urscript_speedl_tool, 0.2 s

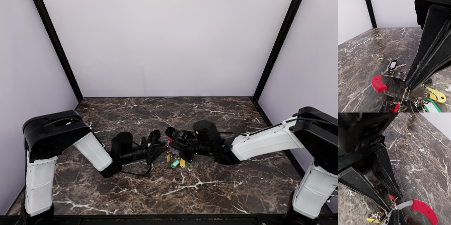R 12 558 443, -76 47 45, 39 -24 89, 2. L -20 583 454, 90 18 41, 39 10 -91, 19. Camera 656, 0 65 76, 100 0 0

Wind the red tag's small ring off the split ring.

speedl(in_tool([0.000, 0.011, 0.001, 0.12, 0.05, -0.11]), a=5) # right
rq_move(255) # right
speedl(in_tool([0.000, 0.019, -0.002, -0.17, 0.05, 0.18]), a=5) # left
rq_move(204) # left
